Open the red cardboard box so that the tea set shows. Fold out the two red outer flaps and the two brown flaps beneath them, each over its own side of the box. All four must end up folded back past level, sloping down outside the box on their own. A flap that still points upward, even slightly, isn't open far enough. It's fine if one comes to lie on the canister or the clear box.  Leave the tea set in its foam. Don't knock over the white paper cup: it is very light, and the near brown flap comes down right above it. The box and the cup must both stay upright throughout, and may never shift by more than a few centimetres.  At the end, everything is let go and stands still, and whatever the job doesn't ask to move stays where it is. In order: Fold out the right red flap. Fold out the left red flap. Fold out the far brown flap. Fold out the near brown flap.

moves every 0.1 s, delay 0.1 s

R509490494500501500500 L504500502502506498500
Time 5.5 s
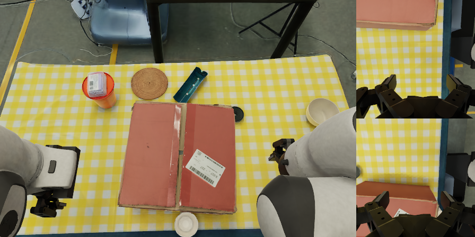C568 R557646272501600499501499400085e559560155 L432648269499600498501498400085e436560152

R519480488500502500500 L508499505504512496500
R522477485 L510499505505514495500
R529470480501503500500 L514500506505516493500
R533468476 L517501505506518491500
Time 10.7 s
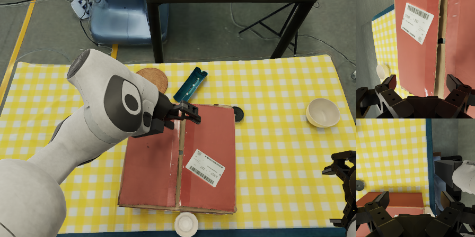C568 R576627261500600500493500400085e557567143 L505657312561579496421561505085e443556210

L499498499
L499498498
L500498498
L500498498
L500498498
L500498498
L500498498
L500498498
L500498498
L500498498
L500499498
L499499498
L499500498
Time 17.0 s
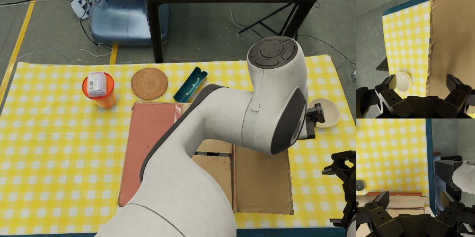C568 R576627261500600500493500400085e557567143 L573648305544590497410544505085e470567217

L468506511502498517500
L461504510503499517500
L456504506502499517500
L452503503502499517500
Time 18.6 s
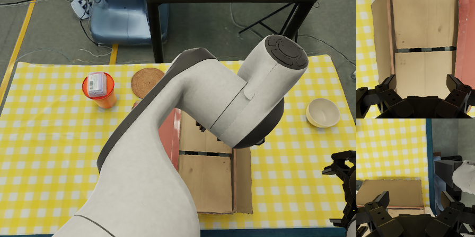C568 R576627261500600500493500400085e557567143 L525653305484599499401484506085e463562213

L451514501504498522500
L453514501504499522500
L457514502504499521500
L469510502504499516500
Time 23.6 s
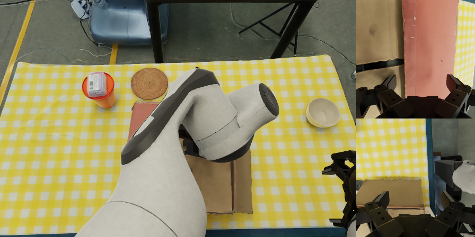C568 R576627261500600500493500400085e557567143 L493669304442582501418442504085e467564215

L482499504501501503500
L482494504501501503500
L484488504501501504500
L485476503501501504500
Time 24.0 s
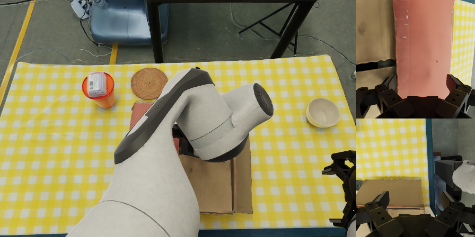C568 R576627261500600500493500400085e557567143 L490668304441581501419441504085e466563214

L486465502501501503500
L481455503
L477449503500501501500
L478456504
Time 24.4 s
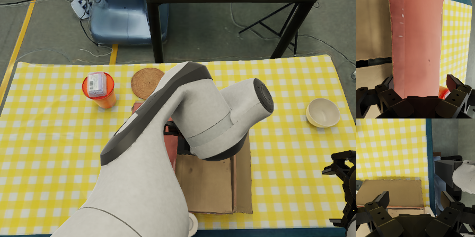C568 R576627261500600500493500400085e557567143 L487661304440580502420440503085e462561213

R492506509503500501500 L474459505500501499500
R483512518507499502500 L470462506500501498500
R477517524509499502500 L467463505499501497500
R474521526509499502500 L461467504499502495500
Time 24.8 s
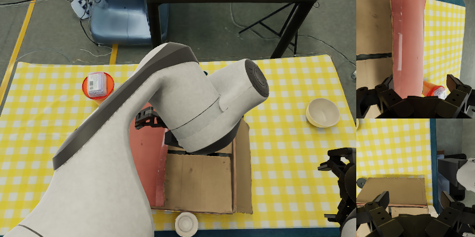C568 R574628264499600504493504400085e557567143 L480648305442581502419442502085e454558209

R473522526509498503500 L456470503499502494500
R473522526509498503500 L453473502499502493500
R473523527508498503500 L450480501499502492500
R472525528508498503500 L449487502499502491500
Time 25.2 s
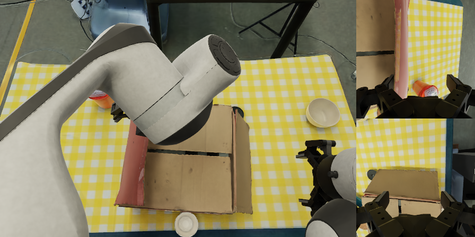C568 R566634272496599515494515401085e558567143 L469639306447585501415447502085e444555205

R472526530508498503500 L449492503500502490500
R472529531507498503500 L449498503500502489500
R472530532506499502500 L450501503500503489500
R471531532506499502500 L450503503500503489500
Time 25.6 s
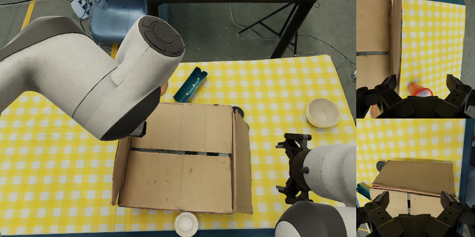C568 R557641280492596525495525403085e560565145 L454637306456590500410456502085e433553200

R471532532505498502500 L452509503500503488500
R470533532505498502500 L454514503500502488500
R471534533504498502500 L456519503500502488500
R478526525502498501500 L471515501500502491500
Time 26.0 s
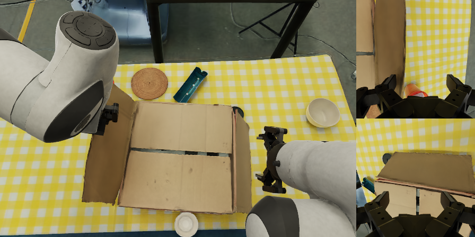C568 R549649288490594533494532406085e561561153 L439639307466594501406466503085e425553195

R479528524502498501500 L474519501500502490500
R478528525502498501500 L478521501500501490500
R477529526503498502500 L477523502499501489500
R480526521 L481519501499501490500
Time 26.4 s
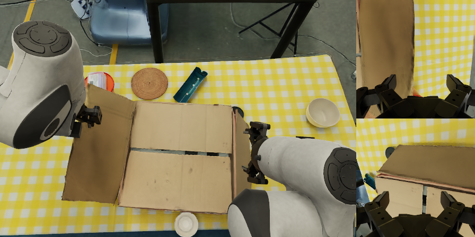C568 R543656294488592537495536407085e562557163 L429645307472596501404472504085e421553193

R482525519 L484509501499501489500
R485521517500499500500 L488500502499500489500
R486517517 L491494502500500489500
R487515517501499501500 L492492503500500490500
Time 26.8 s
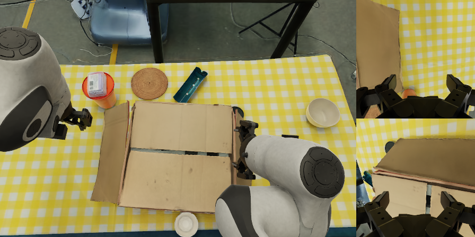C568 R539663298488592538495538408085e561554173 L423649307480598500402480504085e419554193

R487513516 L493491504500501491500
R488511515 L494492504500501491500
R490510514 L494492505500500492500
R490509515 L494492505500500493500
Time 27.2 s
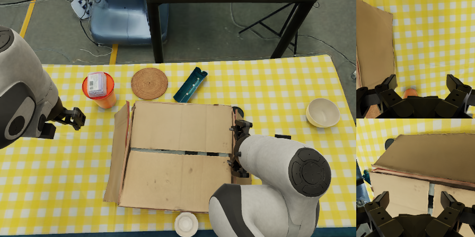C568 R537666300487591539494539408085e560553178 L421647306486599500401486504085e417554191

R490509515500498500500 L494492505500500493500
R491508514 L496493505500500494500
R492507512 L497493504500500495500
R493506510 L499494504500500496500
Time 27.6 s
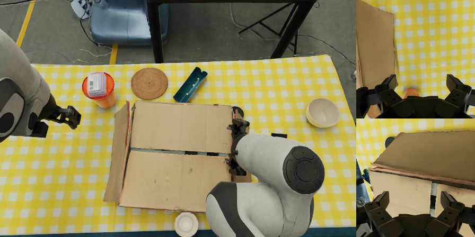C568 R536668301487591540494540408085e560553181 L419647307490599500401490504085e416554191

R494504509 L500495504500501497500
R494503509 L500495503500501497500
R495502508 L500495503500500497500
R497502506 L499495503
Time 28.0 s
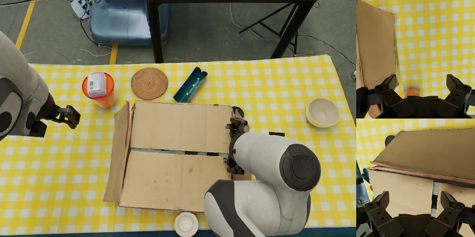C568 R535668302487591540494539408085e559552183 L419646307491600500401491505085e416554191

R500502504 L499497502
R501501501 L499499501
R502500500
R502499499
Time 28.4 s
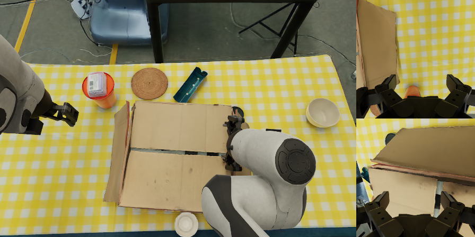C568 R534669304486591539495539408085e559552186 L419645308493600501400493504085e416554191

R502498498
R502498498
R501498498
R501498498
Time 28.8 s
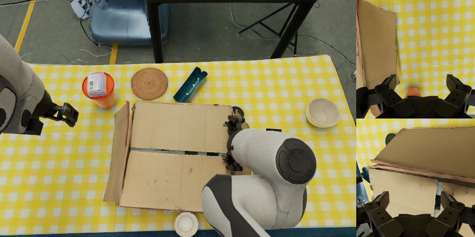C568 R534669304486591539496539408085e559552186 L419645307493600500400493504085e416554191

R500498498
R500498498
R500498498
R500498498
R500498498
R500498498
R500499498
R500499498
R500500497
R501501497
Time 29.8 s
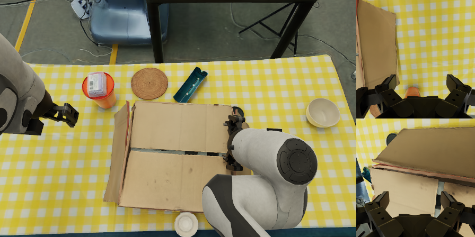C568 R534669304486591540496539408085e559552186 L419646307493600500400493504085e416554191

R501501497
R501501498
R500501498
hold
